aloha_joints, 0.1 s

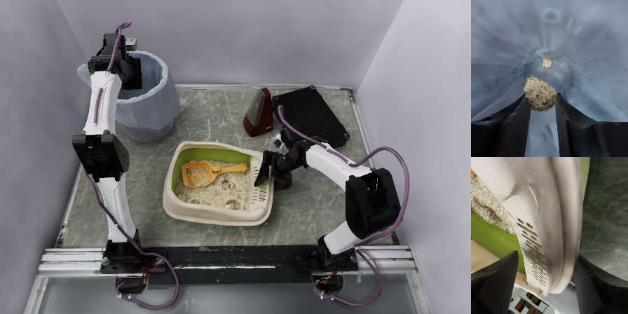R joints 20 90 56 -42 -29 30, 229 -116 86, 4 53 -85, -9 -84 -53, 60. L joints 3 129 139 -58 -2 1, 552 341 222, 67 6 -74, 6 -100 -3, 30. Camera -177 8 946, 52 -3 -86, -1 -100 2
[0.050, 2.250, 2.422, -1.019, -0.027, 0.011, 0.34, 0.352, 1.562, 0.984, -0.730, -0.510, 0.529, 0.69]

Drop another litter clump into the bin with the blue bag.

[0.051, 2.287, 2.383, -0.919, -0.006, 0.006, 0.00, 0.352, 1.562, 0.984, -0.730, -0.510, 0.529, 0.23]
